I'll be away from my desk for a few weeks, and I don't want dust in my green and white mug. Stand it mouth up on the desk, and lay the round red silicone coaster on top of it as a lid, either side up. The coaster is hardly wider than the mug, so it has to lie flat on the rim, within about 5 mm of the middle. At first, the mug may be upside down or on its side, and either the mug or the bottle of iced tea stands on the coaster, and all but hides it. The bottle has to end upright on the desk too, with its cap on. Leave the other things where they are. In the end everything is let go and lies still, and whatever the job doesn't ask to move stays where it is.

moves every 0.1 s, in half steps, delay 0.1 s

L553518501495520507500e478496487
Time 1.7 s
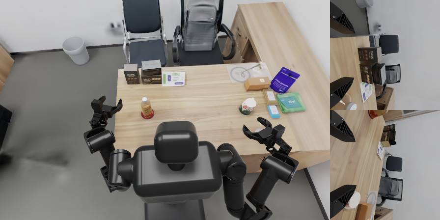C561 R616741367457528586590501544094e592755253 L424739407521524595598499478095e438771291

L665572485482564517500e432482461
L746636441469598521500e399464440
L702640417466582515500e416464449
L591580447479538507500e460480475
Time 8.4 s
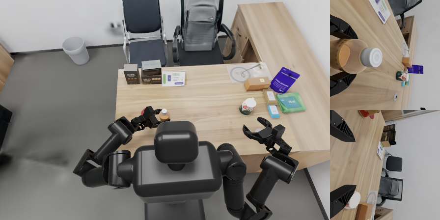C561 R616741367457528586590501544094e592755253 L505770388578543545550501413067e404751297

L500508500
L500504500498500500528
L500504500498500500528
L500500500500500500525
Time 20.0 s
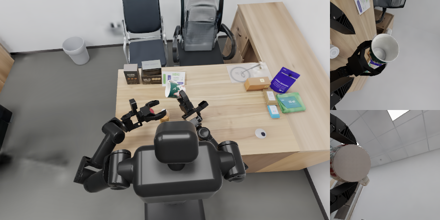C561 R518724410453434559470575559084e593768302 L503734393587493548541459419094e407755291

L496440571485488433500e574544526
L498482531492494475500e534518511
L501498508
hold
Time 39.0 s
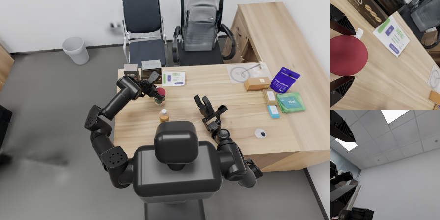C561 R550738410454434559470575559094e608761294 L494772434550579537560500420091e418724348

L502510498
L500506500
hold
L500500500500500500514
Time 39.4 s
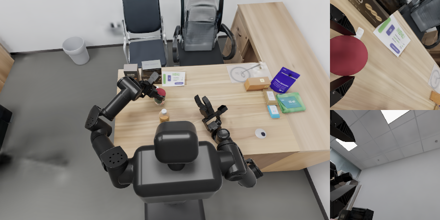C561 R550738410454434559470575559094e608761294 L494774434550579537560500420091e418724348

hold
hold
hold
hold
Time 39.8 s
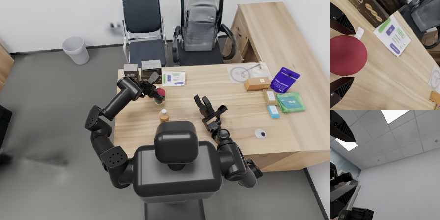C561 R550738410454434559470575559094e608761294 L494774434549579537560500420094e418724348

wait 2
L500492500
L500484500
L495476497
L491474493
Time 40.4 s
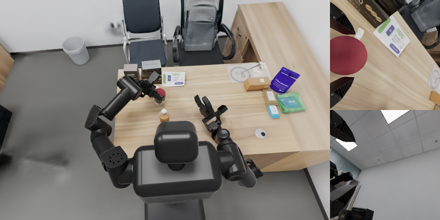C561 R550738410454434559470575559094e608761294 L494772434549579537560500420094e417723348

L473456484e471470492
L462438475e460462487
L454426476
L460426475
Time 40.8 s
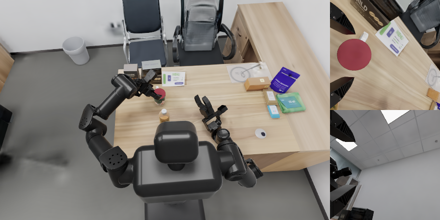C561 R550738410454434559470575559094e608761294 L488763429550579536560499420094e412719346

L465436479
L471446482
L484472490e481472491
L494488499e489480495
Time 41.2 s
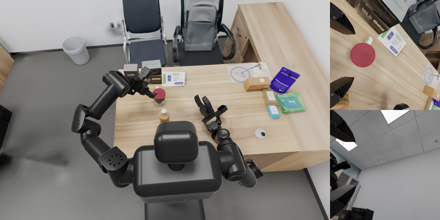C561 R550738410454434559470575559094e608761294 L482752425550579537560500420094e407714343

L494500501
hold
hold
hold
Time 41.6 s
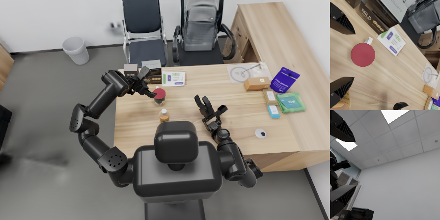C561 R550738410454434559470575559094e608761294 L482751425550578537560500420094e406712343

hold
hold
hold
hold
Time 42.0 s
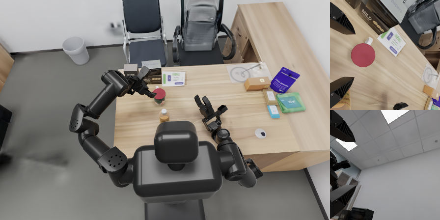C561 R550738410454434559470575559094e608761294 L482751425550579537560500420094e406712343

hold
hold
hold
hold
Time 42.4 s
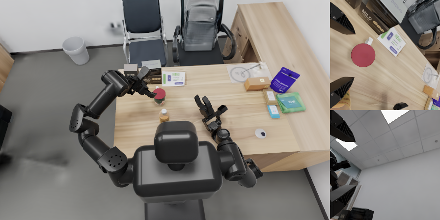C561 R550738410454434559470575559094e608761294 L482751425550579537560500420094e406712343

hold
hold
hold
hold
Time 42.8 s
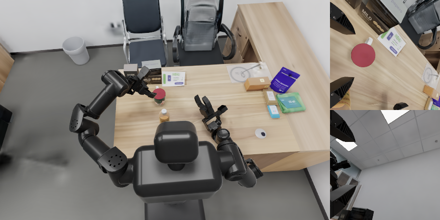C561 R550738410454434559470575559094e608761294 L482751425550579537560500420094e406712343

done
